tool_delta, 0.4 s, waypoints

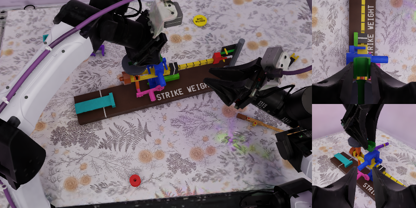R 119 548 322, -85 -17 49, 50 0 87, 26. L -6 594 411, 71 68 21, 28 0 -96, 24. Camera 813, -1 91 42, 100 1 0

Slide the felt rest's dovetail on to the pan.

R500500500500500500501 L503498498500501500476
